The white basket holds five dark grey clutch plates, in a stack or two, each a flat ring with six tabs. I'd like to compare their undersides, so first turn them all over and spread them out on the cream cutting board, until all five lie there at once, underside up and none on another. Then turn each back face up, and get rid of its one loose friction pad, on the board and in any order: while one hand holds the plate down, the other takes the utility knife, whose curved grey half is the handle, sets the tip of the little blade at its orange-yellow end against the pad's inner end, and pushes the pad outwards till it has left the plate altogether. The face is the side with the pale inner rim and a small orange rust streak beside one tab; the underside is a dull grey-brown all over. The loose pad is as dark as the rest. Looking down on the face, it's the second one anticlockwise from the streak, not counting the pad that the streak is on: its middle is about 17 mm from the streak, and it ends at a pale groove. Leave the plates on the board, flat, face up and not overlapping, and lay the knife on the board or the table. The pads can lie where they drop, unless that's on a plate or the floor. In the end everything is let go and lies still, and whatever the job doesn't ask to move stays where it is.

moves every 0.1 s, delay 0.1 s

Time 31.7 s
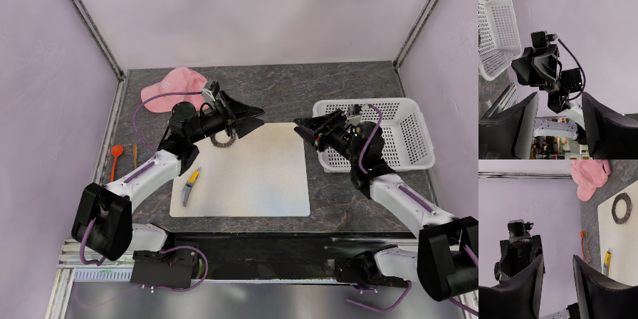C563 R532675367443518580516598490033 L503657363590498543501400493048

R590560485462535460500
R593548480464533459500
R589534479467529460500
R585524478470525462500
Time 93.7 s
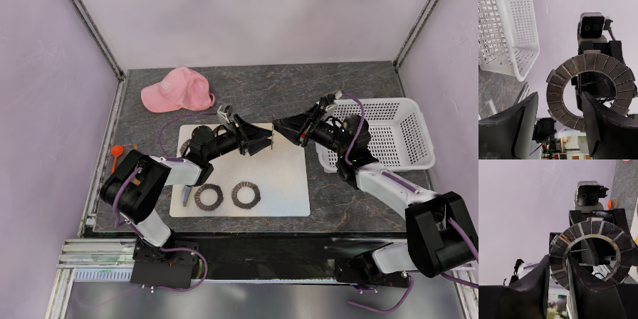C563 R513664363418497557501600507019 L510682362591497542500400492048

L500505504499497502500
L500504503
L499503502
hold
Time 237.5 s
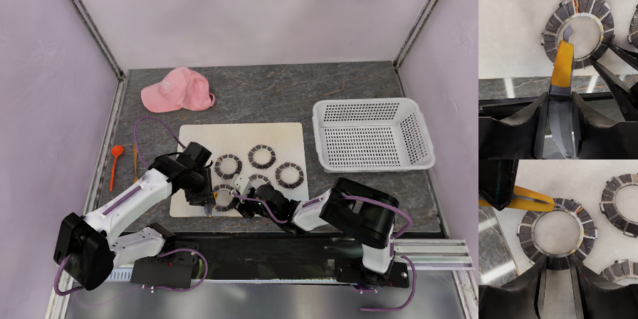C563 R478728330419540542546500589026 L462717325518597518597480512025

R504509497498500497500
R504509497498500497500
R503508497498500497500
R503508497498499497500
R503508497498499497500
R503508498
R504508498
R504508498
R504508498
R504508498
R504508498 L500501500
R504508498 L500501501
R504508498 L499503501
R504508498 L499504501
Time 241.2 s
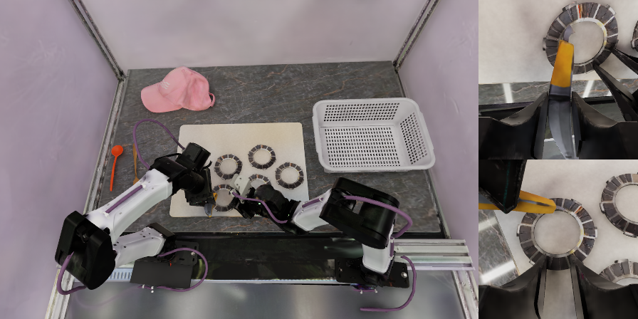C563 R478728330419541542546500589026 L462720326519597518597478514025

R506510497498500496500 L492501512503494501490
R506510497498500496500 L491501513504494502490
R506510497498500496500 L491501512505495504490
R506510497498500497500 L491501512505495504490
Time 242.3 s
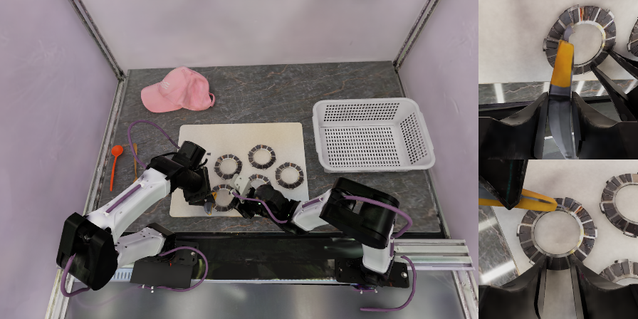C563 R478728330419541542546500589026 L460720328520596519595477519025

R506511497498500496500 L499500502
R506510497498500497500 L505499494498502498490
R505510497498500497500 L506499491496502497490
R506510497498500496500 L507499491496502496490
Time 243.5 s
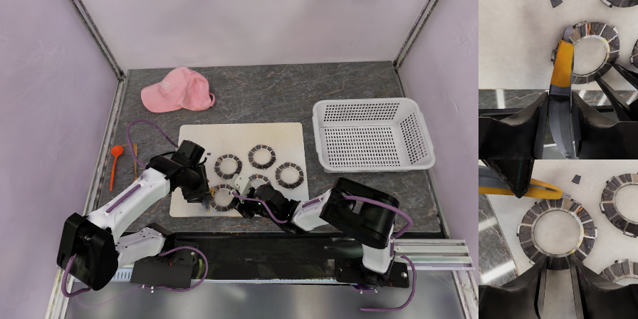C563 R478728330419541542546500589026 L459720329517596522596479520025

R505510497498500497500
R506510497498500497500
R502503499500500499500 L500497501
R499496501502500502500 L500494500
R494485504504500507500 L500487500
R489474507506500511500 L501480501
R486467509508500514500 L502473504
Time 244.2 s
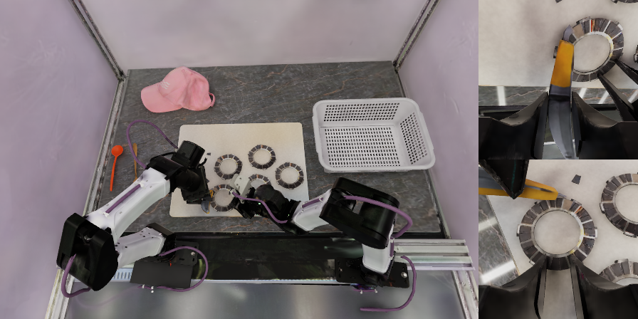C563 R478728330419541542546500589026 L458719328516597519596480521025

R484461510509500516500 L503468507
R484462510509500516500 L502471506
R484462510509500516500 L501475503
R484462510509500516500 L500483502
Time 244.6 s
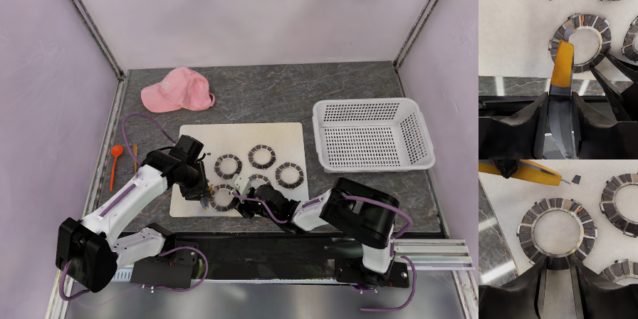C563 R478728330419541542546500589026 L459713329516596521596479521025

R484462510509500516500 L500488502
R484462510509500516500 L501490503
R484462510509500516500 L502491505
R484463510509500516500 L502490506
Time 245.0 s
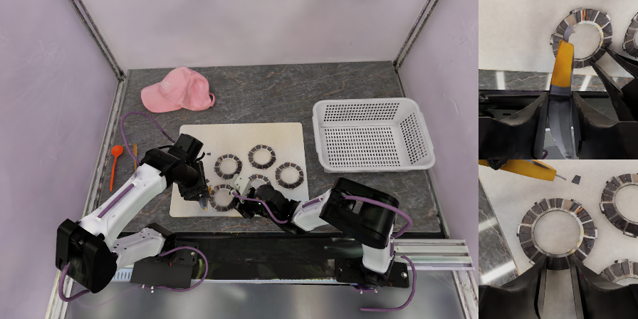C563 R477728330419540542546500589026 L458712328516597519596480521025

R484463510509500515500 L503490507503500499490
R485464509508500514500 L502492506
R487468508507500513500 L501495504
R489471507506500511500
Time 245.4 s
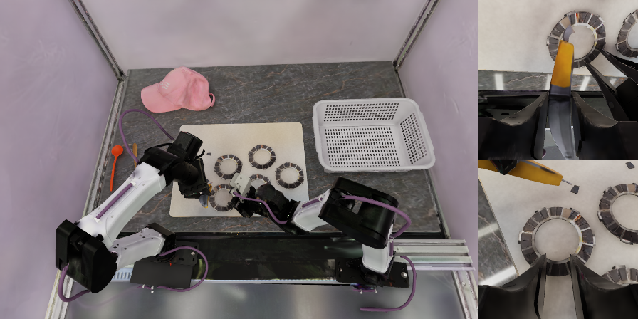C563 R476725331417535544546499589026 L459709329517596521596479521025

R491475506506500510500
R493480505504500508500
R495484504503500506500
R497490502502500503500
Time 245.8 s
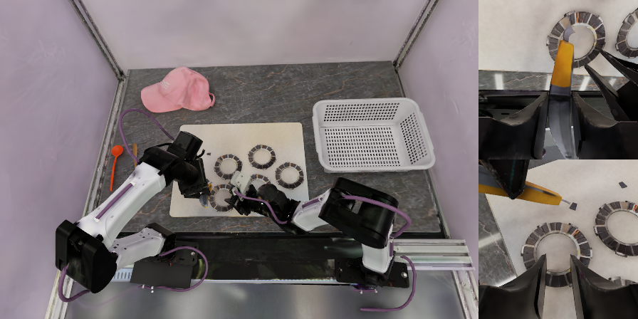C563 R474721332415528545546499589026 L459709329517596521596479521025

R499494502
R499496502
R500497501
R500497501
R500497501
R500498501
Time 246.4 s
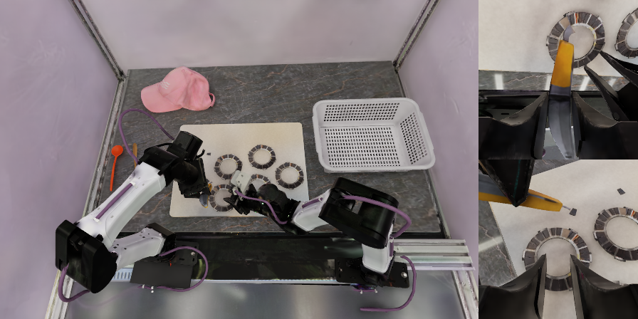C563 R474720332414526545546499589026 L459709329517596521596479521025

hold
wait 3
R509501502499502499500
R519500504499505499500
R533500506498508498500 L509500502499503499490
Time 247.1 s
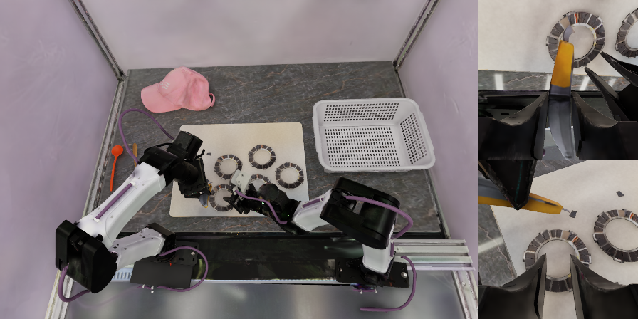C563 R474718332414525545546499589026 L459709329517596521596479521025

R545505507497512496500 L518500504499506499490
R555508509496515495500 L532501507499511498490
R560510510495517495500 L541503510499514497490
R557511510496516496500 L551503513499517495490
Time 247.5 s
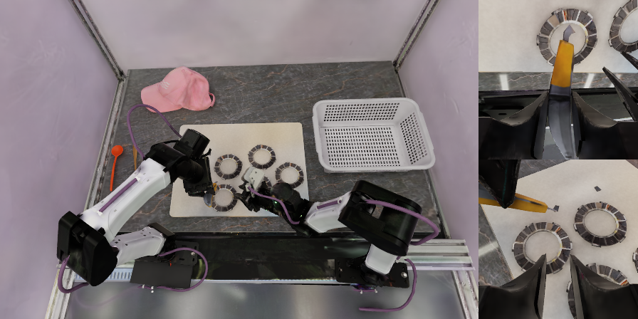C563 R487714334419525553555499583026 L465709330518597518597480512025

R551511510496515497500 L558501515499519493490
R538513509497511498500 L558502516500519493490
R529515507498509499500 L554504515500518492490
R520520504498506498500 L542507513500514494490
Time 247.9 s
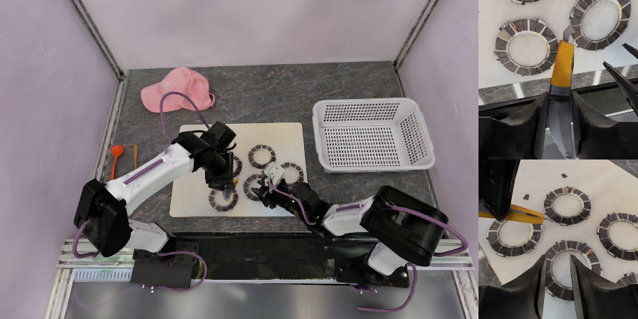C563 R498714338426525562564500577026 L482709334524596513597476494025

R513522502498504498500 L534509511500511494490
R510528500496503497500 L522511507500507496490
R510533499495503495500 L513513504500505497490
R510528498496503495500 L506513501499503498490
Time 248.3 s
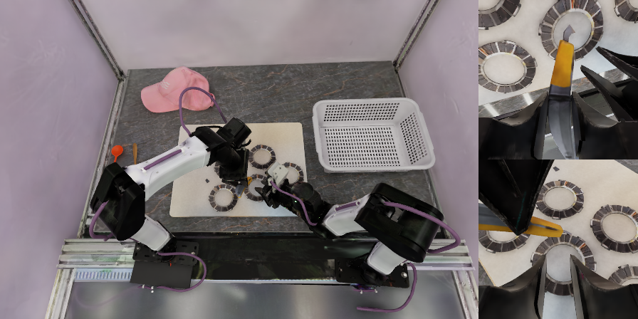C563 R500717339427526563566500576026 L488711337527596511596474487025

R509520498497503496500 L502514498497502499490
R509514498498502498500 L500514496497502500490
R508513498498502498500 L500513494496502500490
R508513498498502498500 L500512494497502500490
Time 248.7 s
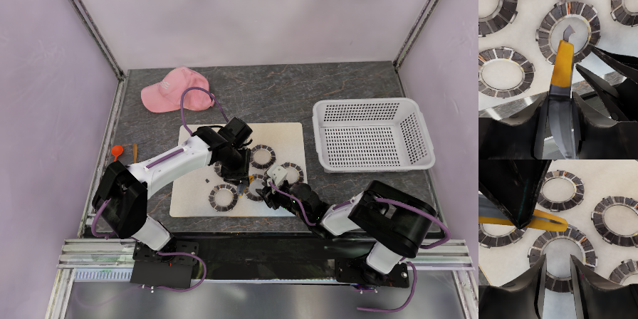C563 R500720339428528563566500575026 L489712338528595512595473486025

R508514498498502498500 L499512494497502500490
R508513498498502498500 L499512494497502500490
R505508499 L499512494497502501490
R502502501 L499511494497502501490
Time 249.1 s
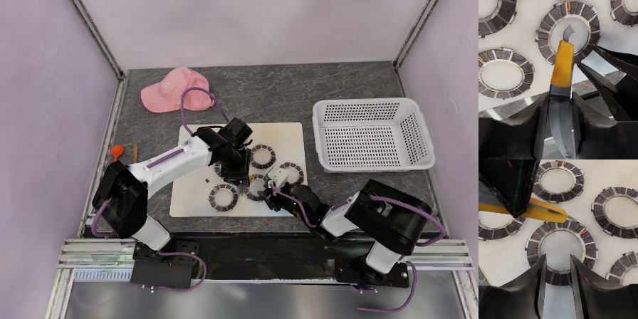C563 R502723338429531563567500575026 L489713338529595511595473486025

R500498502 L500507496
L500503498
hold
hold
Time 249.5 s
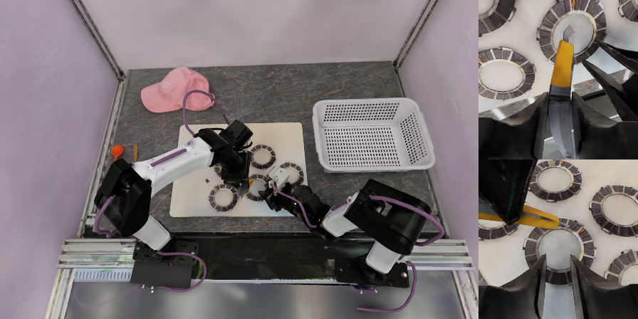C563 R502723338430531564567500574026 L489715337528596509595473485025

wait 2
R500501500 L499501500
R501502500499500499500 L499502500
R502503500 L498503500
R503504499498501498500 L499504501
R503507498497500497500 L499504502
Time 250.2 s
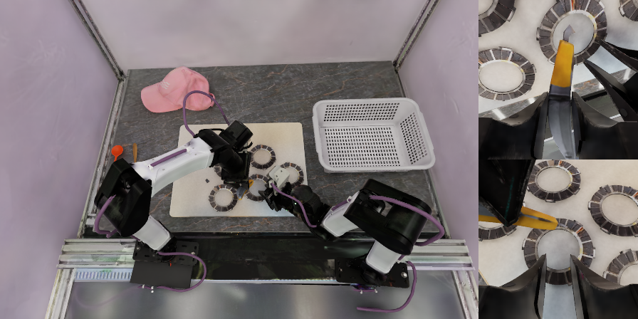C563 R503723339430531564568500574026 L489716336528596509595474485025

R504510497496500496500 L500504503
R505512496496500495500 L500504503
R505513495496500494500 L499504503
R506514494495500494500 L499503502
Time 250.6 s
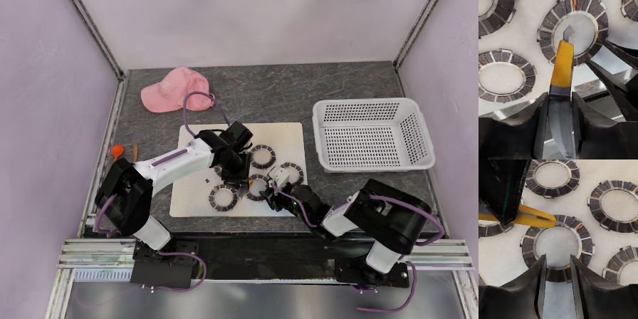C563 R503725338431533564568500573026 L489717336528596509595474484025

R506515494495500494500 L499502502
R506515493495499494500 L499501502
R507515493495499493500 L499501503
R507515493495499493500 L499501502
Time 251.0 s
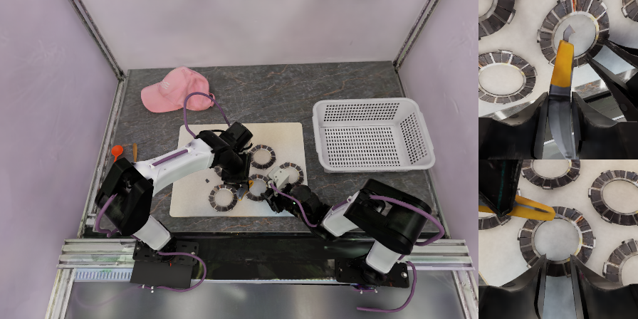C563 R504727338432537563568500573026 L489717336528596509595473484025

R507515493495499494500 L499501502
R505511494496499495500 L499500502
R505511494496499495500
R505511494496499495500
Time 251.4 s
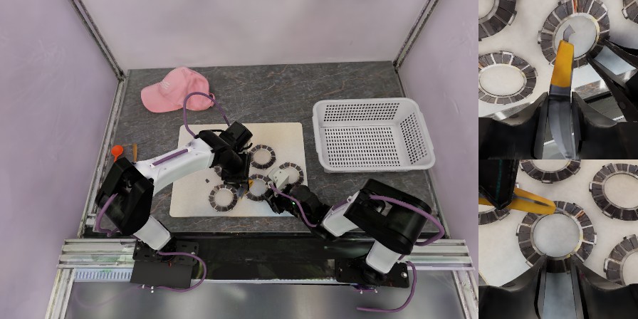C563 R505728337433539563568500573026 L489717337528596509595473485025

R505511494496499495500
R505511494496499495500
R505511494496499495500
R505511494496500495500
R505511495496500495500
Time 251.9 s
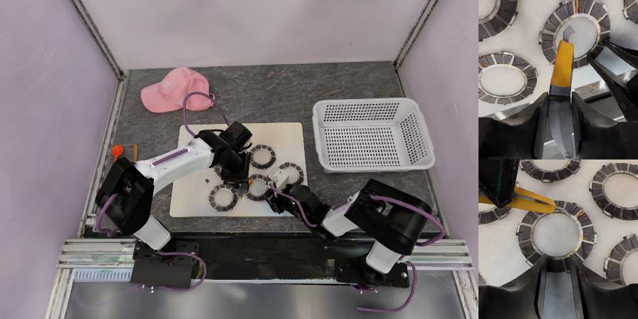C563 R505728337433539563568500573026 L489717337528596509595474485025

R505511495497500496500
R504511495497500496500
R504510495497499496500
R504510496497500496500
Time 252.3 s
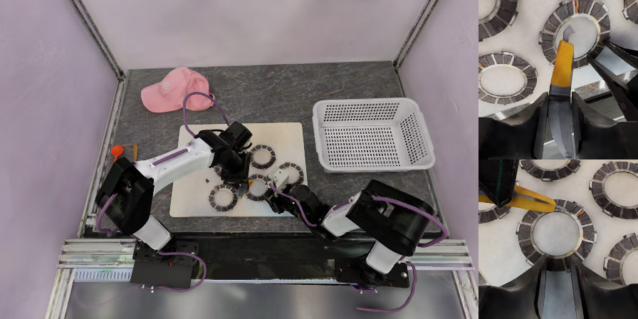C563 R505728337433540563568500573026 L489717337528596509595474485025

R505509497498500497500
R504509496498500497500
R504509497498500497500
R504508497498500497500
R504508497498500498500
R504508497498500498500
R504508497498500498500
R504508497498500498500
R504508497498500498500
R503508496498500498500
R503508496498500498500
R504508496498500498500 L500500501
R504508497498500497500 L500501501
R504508497498500497500 L499501502
R504508497498500498500 L499502503
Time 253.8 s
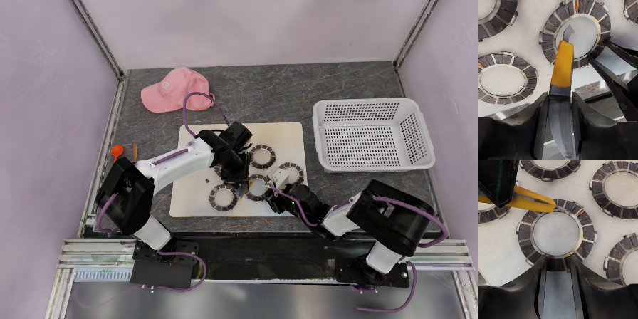C563 R505728337433540563568500573026 L489718337528596509595474485025

R504508497498500498500 L499503503
R504508497498500498500 L500503502
R504508497498500498500 L501504501
R504508497498500498500 L501505501
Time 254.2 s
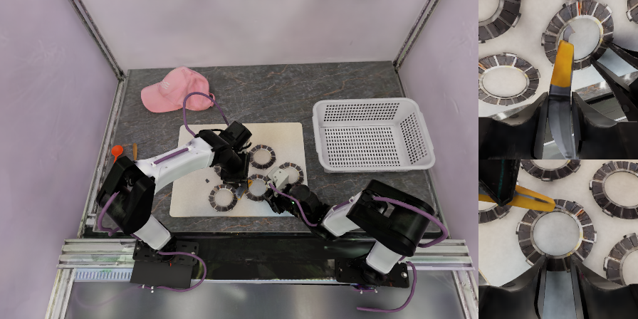C563 R505728337433540563568500573026 L488718337527596508595474485025

R504508497498500498500 L501505501
R503508496498500498500 L501506500
R503508496498500498500 L500506500
R503508496498500497500 L499506499
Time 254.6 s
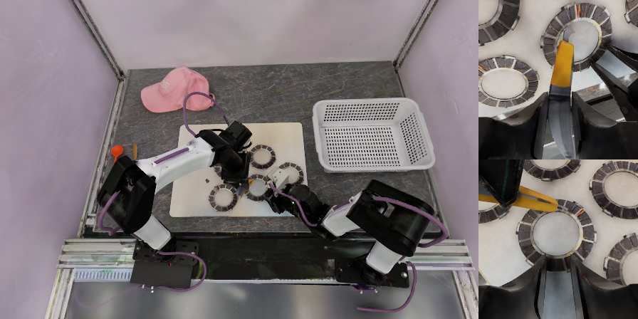C563 R505728337433540563568500573026 L489718338528596509595474485025

R504508497498500498500 L499505498
R504508497498500497500 L499505498
R505508498498500498500 L498505498
R504508497498500498500 L498505498
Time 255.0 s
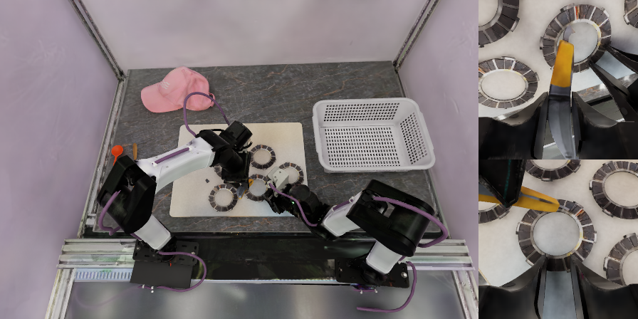C563 R505728337433540563568500573026 L489719338528596509595473485025

R504508497498500498500 L498504498
R503508496498500498500 L500502499
R503508496498500498500
R504508497498500498500
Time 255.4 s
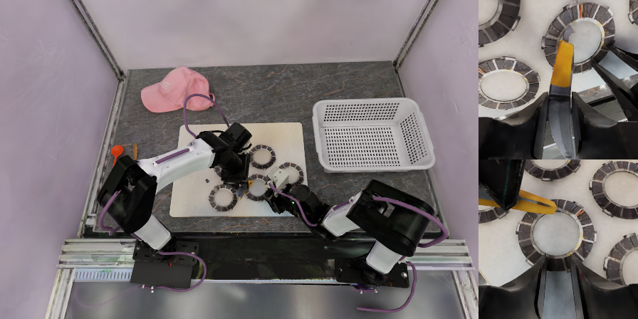C563 R505728337433540563568500573026 L488720338528596509595474485025

R504508497498500497500
R504508497498500497500
R504508496498500498500
R504508497498500498500
R504508497498500497500 L499500502
R504509497498500497500 L499500503500499499490
R505509496498500497500 L497501506
R505510496497500497500 L497501509501497499490
R505510496497500497500 L496501511502497499490
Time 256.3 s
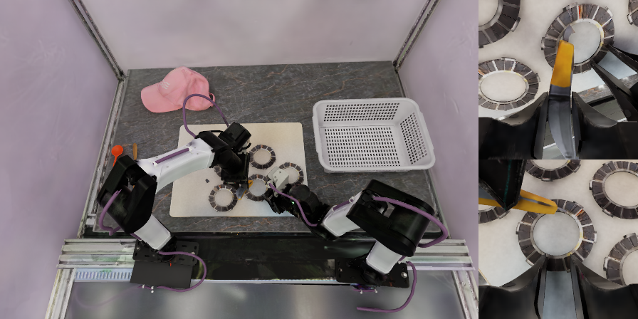C563 R505728337433540563568500573026 L488720338529595508595472486025

R505510496497500497500 L495501514503496499490
R505510495497500497500 L495501515504496500490
R505510495497500497500 L495501516505496500490
R505510495497500497500 L495501516505496501490
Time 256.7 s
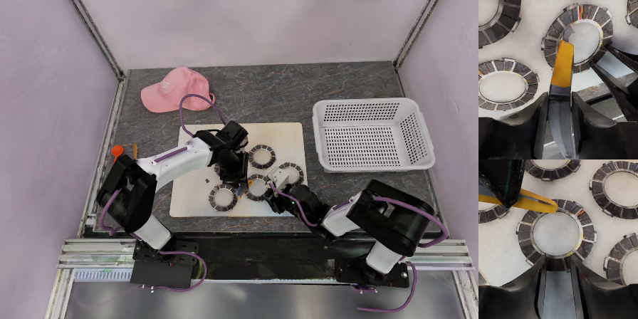C563 R505728337433540563568500573026 L488720338532595506594469488025

R505510495497500496500 L495501515505496502490
R505510496497500497500 L496501515506497502490
R506510496497500497500 L496501515506497502490
R506510496497500497500 L496501515506497502490
R505510495497500496500 L496501515506497502490
R505510495497499497500 L496501515506497502490
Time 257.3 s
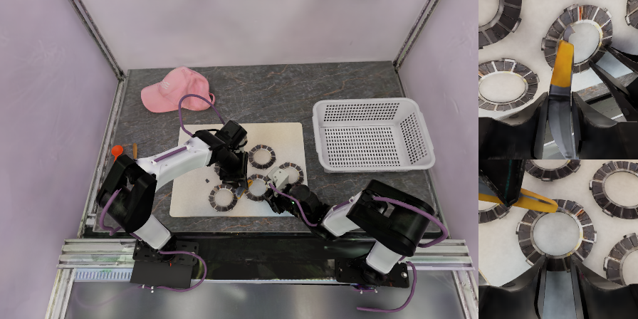C563 R505728337433540563568500573026 L488720338532594506594468488025

R505511495497500496500 L496501514506497502490
R505510495497500497500 L497501510504498502490
R505510495497500497500 L501500497
R506510496497500497500 L504500489496503499490
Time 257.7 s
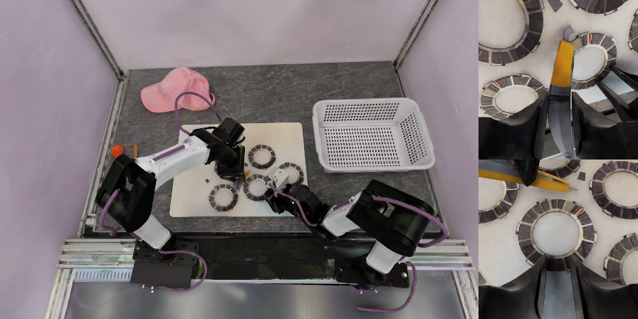C563 R505728337433540563568500573026 L486720345529594516596473491025

R506510496497500496500 L504499488496503499490
R505510495497500496500 L503499489496503499490
R505510495497499497500 L503499490496502499490
R505510495497500497500 L502499491496502499490
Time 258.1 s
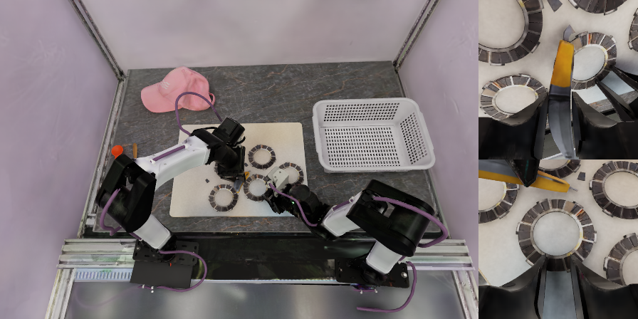C563 R505728337433540563568500573026 L486720344529594516596472490025

R505510495497500497500 L501500494497501499490
R505510495497500497500 L500500497
R505510495497500497500
R505510496497500497500
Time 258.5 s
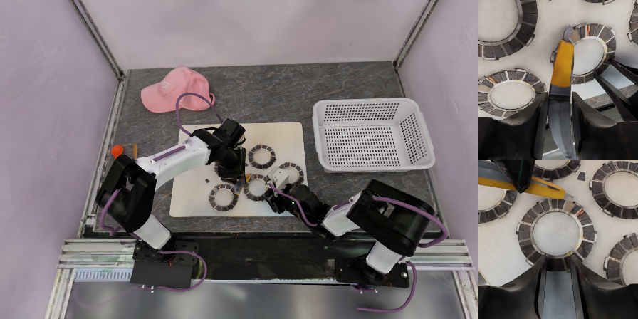C563 R505728337433540563568500573026 L487720342530595512595471490025

R505510495497500496500
R505510496497500497500
R502503498499500499500 L500497500
R500496501502500502500 L500494500
R495485505505500506500 L500488500
R491474509508500510500 L501481502
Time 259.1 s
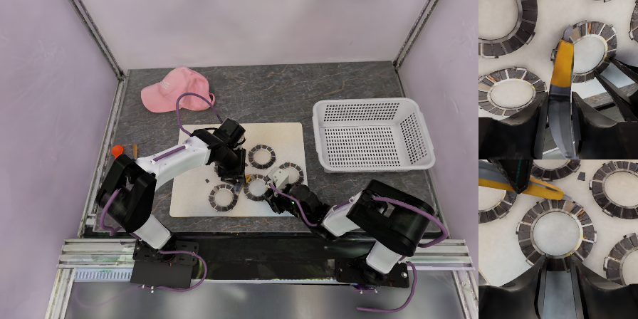C563 R505728337433540563568500573026 L486720342529595511595472490025

R488468511510500512500 L502473504
R485461513512500515500 L504467506502500498490
R485461513512500515500 L503468505503500498490
R485461513512500514500 L502470503
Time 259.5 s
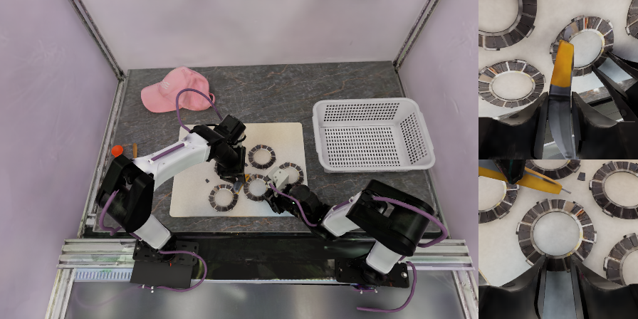C563 R505728337433540563568500573026 L486716342528595510596473490025

R486462512511500514500 L501477501
R486462512511500514500 L501481502503499498490
R486462512511500514500 L501484503503499498490
R486462512511500514500 L502485504504499497490
